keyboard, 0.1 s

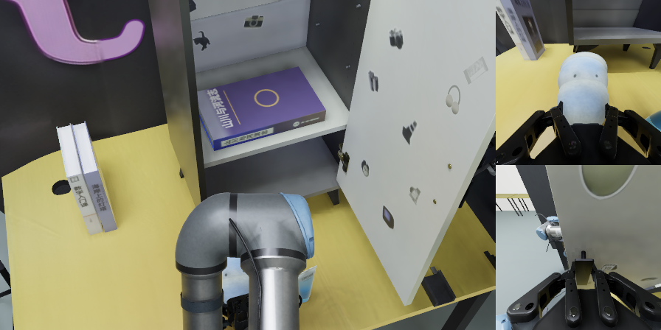R 370 750 608, -77 57 -28, -34 0 94, 33. L -26 1253 629, -25 50 83, 96 0 29, 72. Camera 1307, 0 77 63, 100 0 0

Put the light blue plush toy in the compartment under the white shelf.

R> x33 L> x41
